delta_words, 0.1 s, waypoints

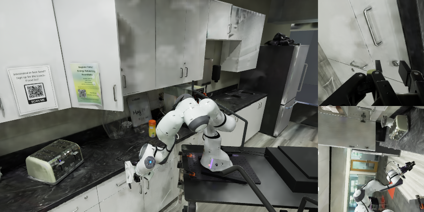R -184 883 1019, -39 73 56, -19 -66 73, 33. Camera 883, 0 33 94, 100 0 0

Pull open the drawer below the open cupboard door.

R left 42 down 51 away 8 tipaway 10 ccw 7 tipright 5 close 1
